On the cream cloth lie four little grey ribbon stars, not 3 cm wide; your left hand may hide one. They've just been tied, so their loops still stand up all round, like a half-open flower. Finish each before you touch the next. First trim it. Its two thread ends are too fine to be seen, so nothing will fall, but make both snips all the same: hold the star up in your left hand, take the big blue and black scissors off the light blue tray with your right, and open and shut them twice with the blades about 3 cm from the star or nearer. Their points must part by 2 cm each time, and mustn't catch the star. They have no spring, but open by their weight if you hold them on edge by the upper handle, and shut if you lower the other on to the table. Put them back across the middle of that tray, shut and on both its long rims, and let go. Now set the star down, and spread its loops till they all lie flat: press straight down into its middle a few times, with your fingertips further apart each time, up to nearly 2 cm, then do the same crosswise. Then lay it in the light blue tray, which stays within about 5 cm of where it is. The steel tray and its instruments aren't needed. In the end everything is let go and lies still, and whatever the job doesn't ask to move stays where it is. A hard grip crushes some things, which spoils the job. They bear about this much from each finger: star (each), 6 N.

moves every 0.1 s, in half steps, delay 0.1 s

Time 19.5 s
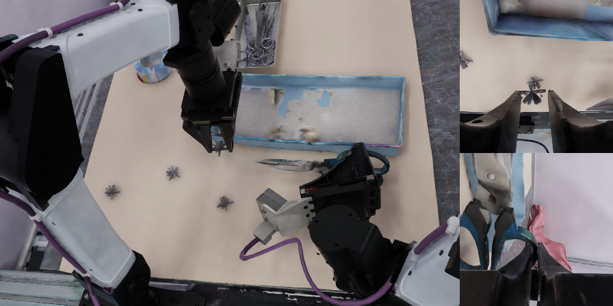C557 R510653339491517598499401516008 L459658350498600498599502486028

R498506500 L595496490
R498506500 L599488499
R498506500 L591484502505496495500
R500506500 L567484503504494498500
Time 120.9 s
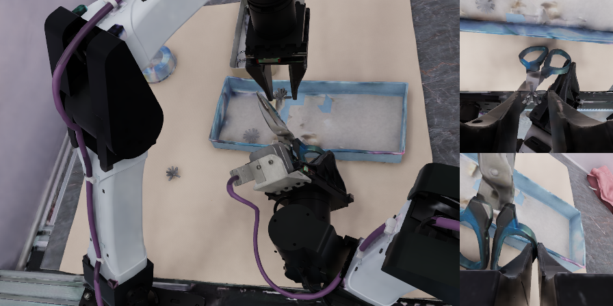C557 R499657342510505599584446495007 L487637356497600498599503486028

R495502495504504512494
R503502494504504514494
R511502493504504512494
R517500492503502510494
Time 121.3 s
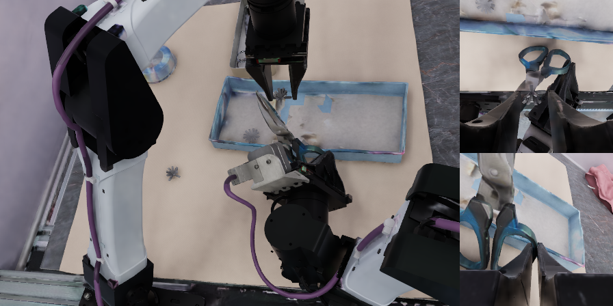C557 R499657342511505599584446494007 L487637356497600498599503486028

R527494492500500498494
R531490494496498488494
R528486494496498486494
R526480495495496478494
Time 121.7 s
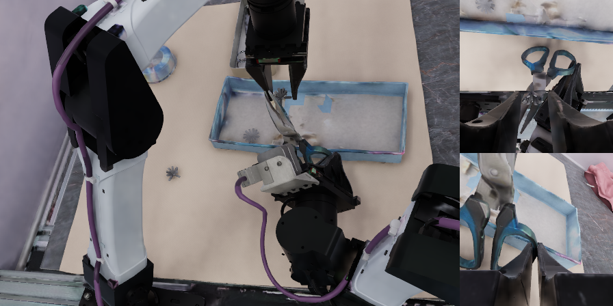C557 R502657341510505599584447494007 L487637356497600498599503486028

R528478496494494472494
R528476498494492467494
R524474499494492467494
R514480498495494476494
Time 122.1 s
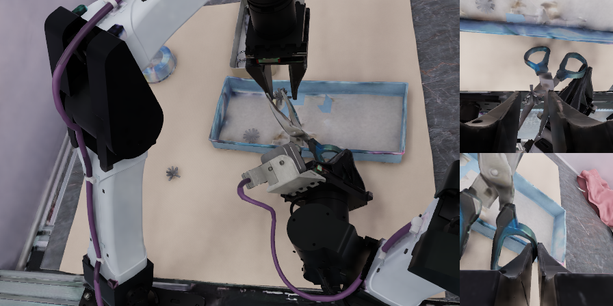C557 R506655340508507599578437498007 L487637356497600498599503486028

R508484499496496484494
R504488498499498492494
R504490498
R500500500500500500494
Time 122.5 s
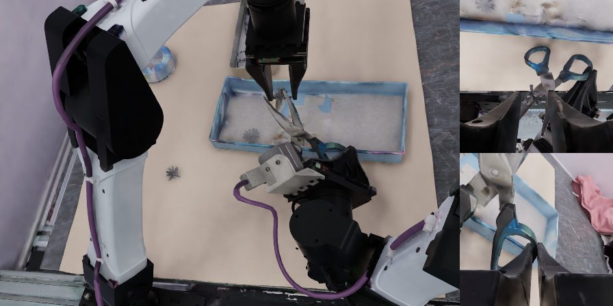C557 R507654340507508599573431500007 L487637356497600498599503486028

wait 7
R494504499503502508494
R488508498504504518494
R480514499505506526494
R476516501506508529494
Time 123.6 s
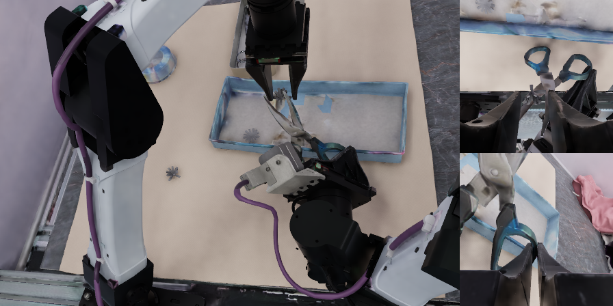C557 R506654340507507599574433500007 L487637356497600498599503486028

R472516500508510529494
R475514497508510527494
R481510496505510526494
R485506496505510520494
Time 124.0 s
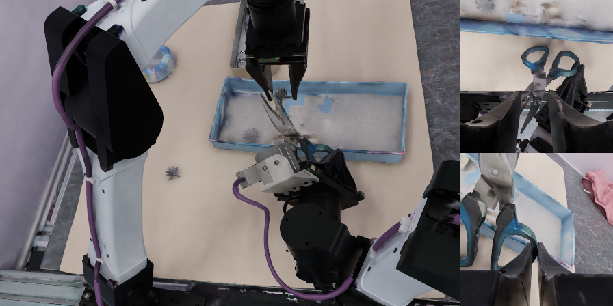C557 R502656341508506600582443497007 L487637356497600498599503486028

R485504496504510518494
R483502496504508514494
R483500496504506512494
R483500496503506510494
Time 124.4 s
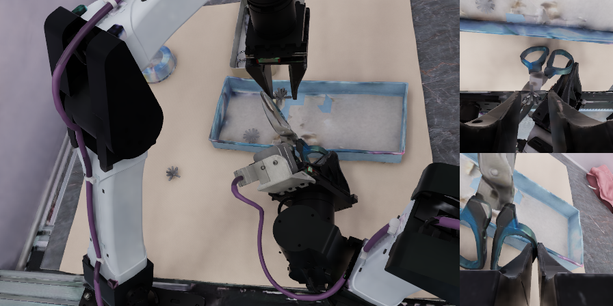C557 R500657341509505599585447495007 L487637356497600498599503486028

R486498498503506508494
R487498496503506508494
R492498497503504506494
R492498497503502508494
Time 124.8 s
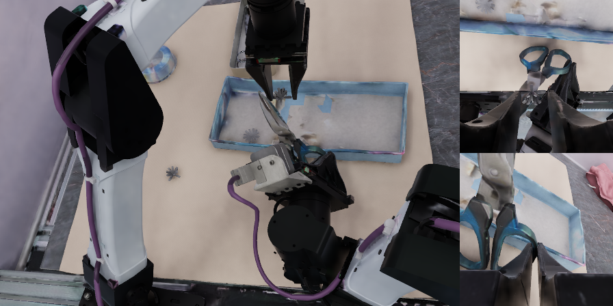C557 R499657341511505599585447493007 L487637356497600498599503486028

R500500500500500500494
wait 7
L468500516
L436500533
L410516536502502500500
L401538527504504499500
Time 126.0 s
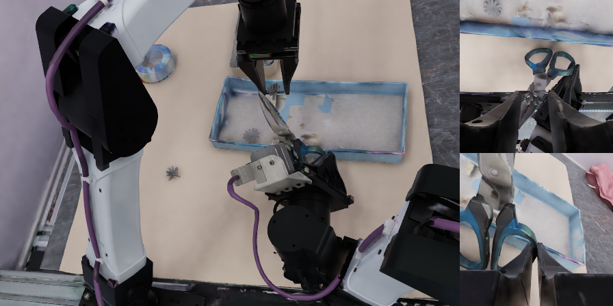C557 R499657341511505599585447493007 L482636360498600499599502489028

R500484502489494526494 L393564516506508501500
R501470504480490551494 L392578522512512498500
R501456508469486573494 L387584533516512498500
R493444509465486587494 L381588544520512497500
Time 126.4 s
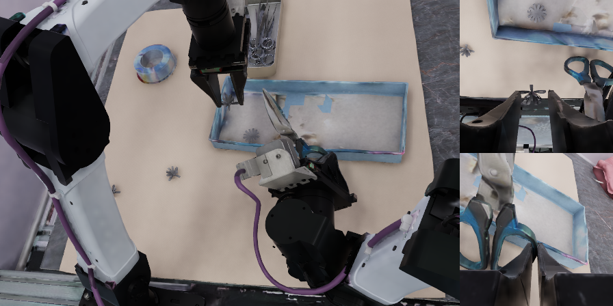C557 R500658341508513599588452499007 L464642361499600500600501491028

R486438516458492594494 L383590547520514499500
R482442518451494591494 L385592545520516499500
R479454523441498576494 L406588540518516500500
R472456530434498565494 L424584536516516500500
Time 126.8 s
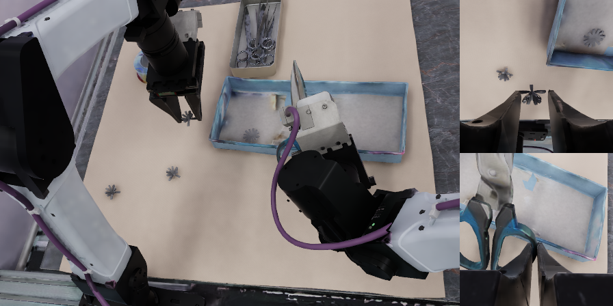C557 R503655342500534594597478508007 L446652364500600506600500492028

R472458530428498554494 L460576521506516501500
R475460527423498546494 L483570510496514502500
R479472525422498536494 L498564498490512503500
R481492521421496526494 L498568488482508504500
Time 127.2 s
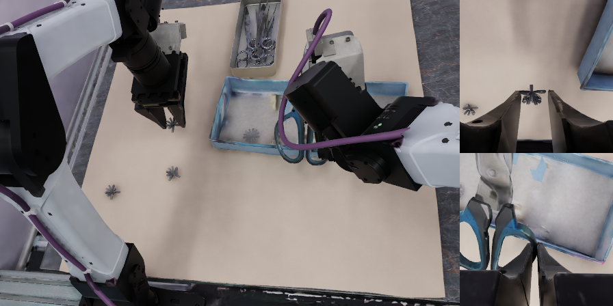C557 R504652349491568573600505508007 L437661368500599512599501489028

R484506514425496514494 L500560482482506502500
R487506510434498505494 L500548482486506502500
R485502510449498495494 L500538484488506502500
R487500510462498489494 L500536484490506501500
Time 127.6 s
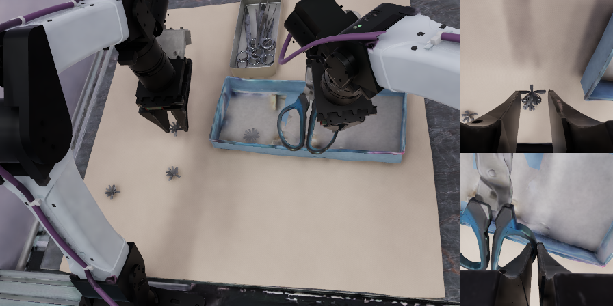C557 R504658354490591540600509503007 L437665368500600509599501488028

R493502507476500487494 L500536482490504501500
R499504508485500490494 L500536482488504502500
R499500508495502495494 L500532482490504501500
R494494515502500500494 L500522488492504501500
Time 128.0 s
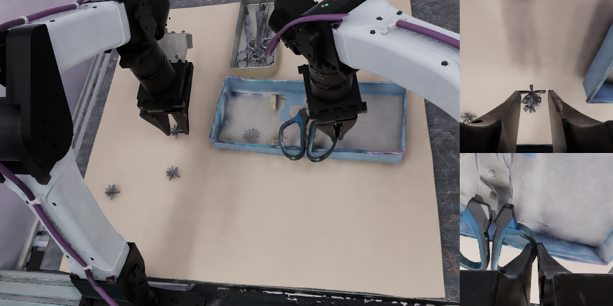C557 R504664352500598520600499503007 L436667367500600507599501487028

R487484524509500505494 L501510494
R484480528513502506494
R484480528513502508494
R484482528513502508494
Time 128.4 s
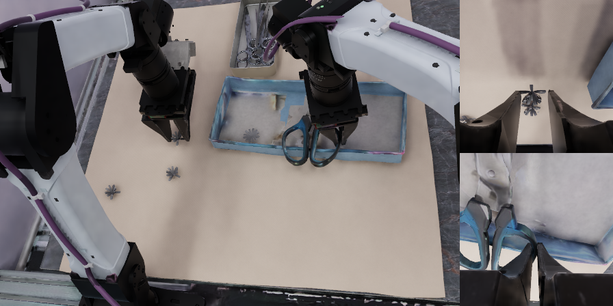C557 R505666352502598517600497503007 L436669366499600504599501485028

R484480528513500508494
R484480528513500508494
R484482528513502508494
R484480528513502508494
R485482526513500506494
R485482524511500507494
R487484522511500507494
R490486519509502505494
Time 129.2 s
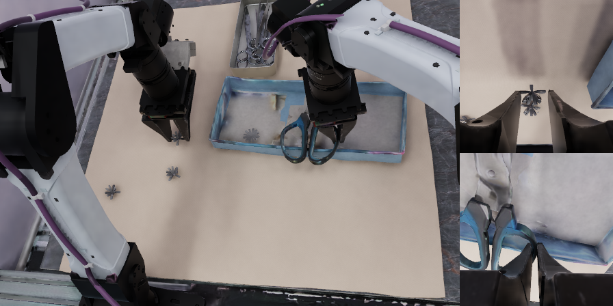C557 R504665353501598519600498503007 L436669366499600504599501485028

R494492513506500503494
R499494506
R501496504
hold
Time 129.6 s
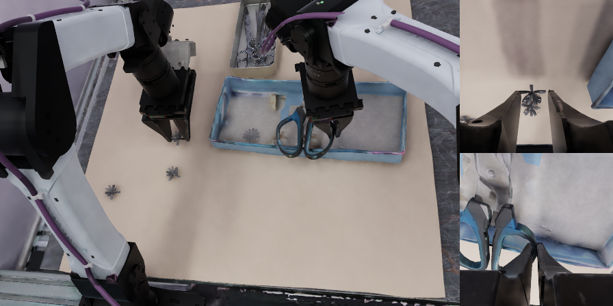C557 R503664355499598522600500503007 L436669366499600504599501485028

R504498499
R504498498
R504498498
R504498498
R504498498
R504498498
R504498498
R504498498
R504498498
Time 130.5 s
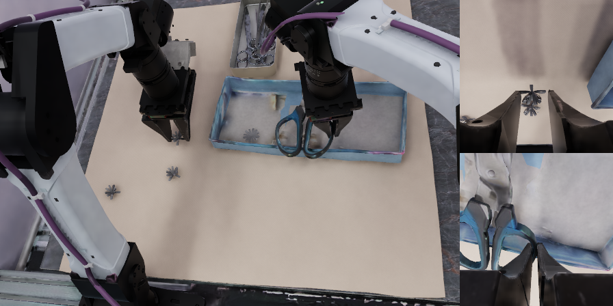C557 R503664355499597522600500503007 L436669366499600504599501485028

R502496498
R502494500
R500492502
R500492502
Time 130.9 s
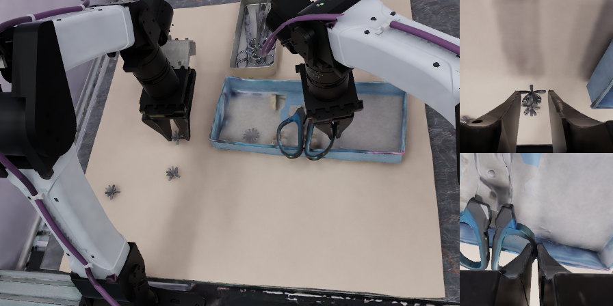C557 R503665355500598522600500503007 L436669367499600505599501485028

R502490502500502500494
R504490501500504500494
R504496501
R502504500498504498494
R502508500
R502512498
R502510500
R500510498
R500510498496502499522
R500510498496502499522
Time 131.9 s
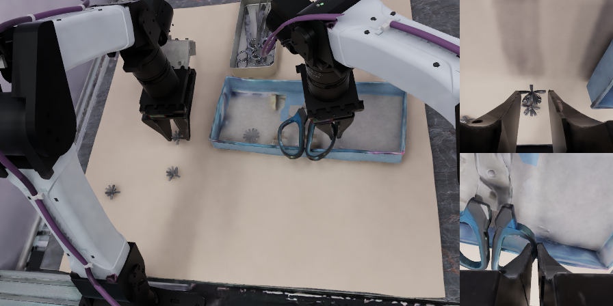C557 R504665354500598522600499503008 L436669367499600505599501485028

R502510500496504499519
R500512498
R500514498
R499516496
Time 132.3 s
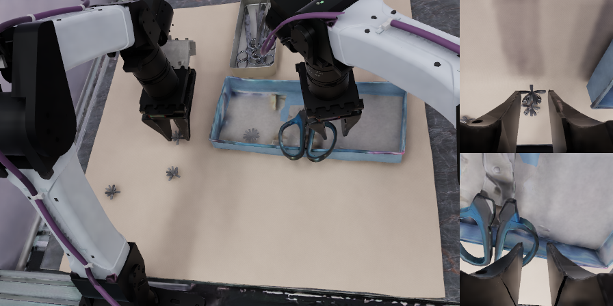C557 R504664355500598522600499503028 L436669367500600505599501485028

R502518498
R501518496 L499510496496500501500
R501518496 L499520492492500501500
R500494498500500502500 L499526490490500503500
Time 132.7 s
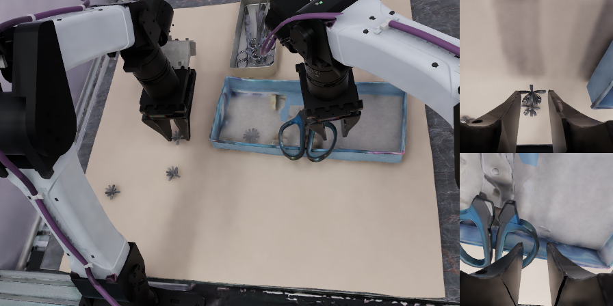C557 R504665355501598521600499502028 L436670366499600504599501485028

R497472504507498505500 L498528488488500504500
R495446507511498509500 L499520492492500501500
R493424509515498510500 L499516494494500501500
R493400511520498514500 L500508498
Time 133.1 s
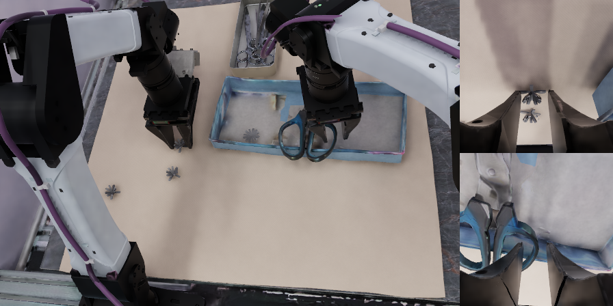C557 R504666354501598520600498501028 L436674365498600498599501485028

R491380511524498517500 L500504498
R507370505522498515500 L500504500
R520374495518498512500
R558396484511498509500 L500502500500500500509
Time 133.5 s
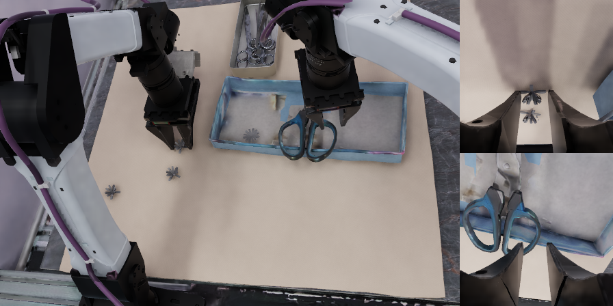C557 R503655355497596527600503501028 L436674365498600498599501485028

R592418476507498505500 L500502500500500500509
R619446468504496503500 L500500500500500500507
R622460474507494505500
R598478481511490509500 L501472510512500498500
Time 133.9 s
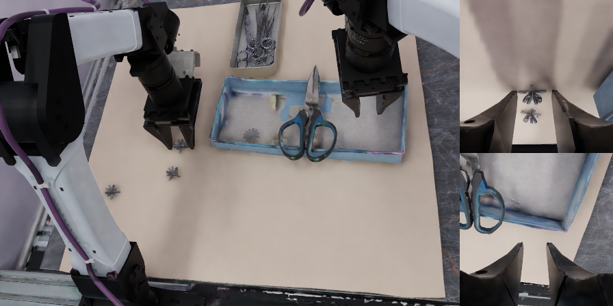C557 R519647351499597526600502497028 L436674365498600498599501485036

R575494488513488510500 L503442522524500497500
R536494497513486510500 L504422528532500496500
R503488506513486510500 L504406530538500495500
R485480512513486510500 L501424520529476494500
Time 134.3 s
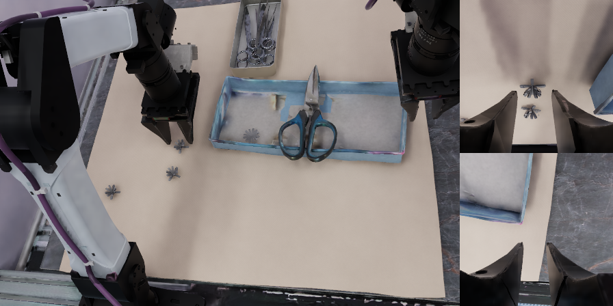C557 R534648348500597525600502495028 L436671366499600502599501485036

R483478508513488508500 L497450508517450492500
R486480504511490507500 L491492495501412490500
R486480504509490507500 L486518486488384487500
R488480502509492507500 L483532478483382490500
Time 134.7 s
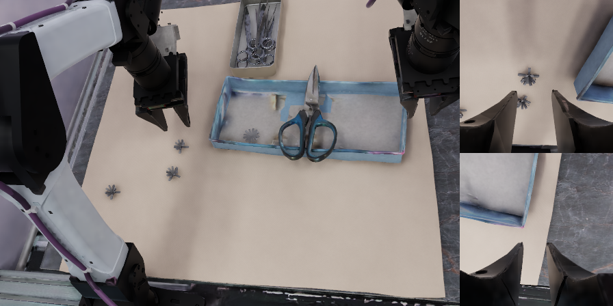C557 R534648349497596528600503498028 L436663369500599513600499508036

R490484501507494505500 L488548469477390493500
R494492499 L496544468479424495500
R496500499 L498530472486454498500
R498506496 L498512482494476499500
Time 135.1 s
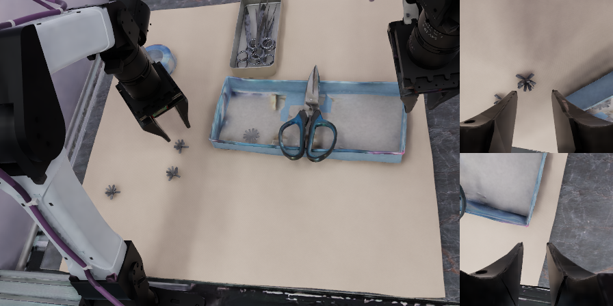C557 R533645350494595531600506501028 L435667367499600505585498552036

R500506498 L496504484496486501500
R500504498 L494506485496492501500
R500504500 L494506485496494501500
R500504500 L494504485
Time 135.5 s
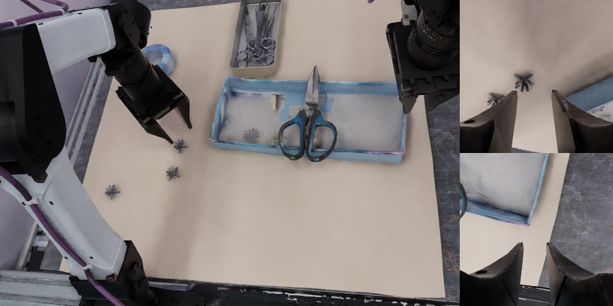C557 R532645349493595531600506502028 L435668367500600504581498558036

R502504500 L495500491
R502504500 L498496496
R502504500 L498494502
R500504500 L500494502
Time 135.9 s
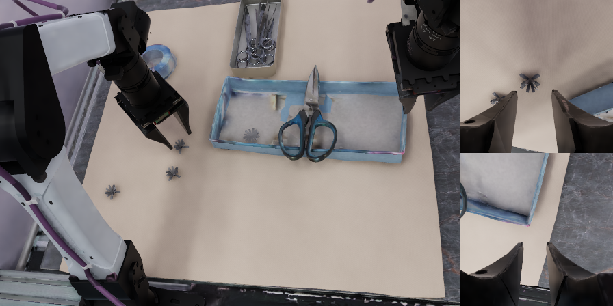C557 R532645349493595531600506502028 L434669365499600502580500560036

R502504500 L500494502
L500494502
R502504500 L500494502
L500496502
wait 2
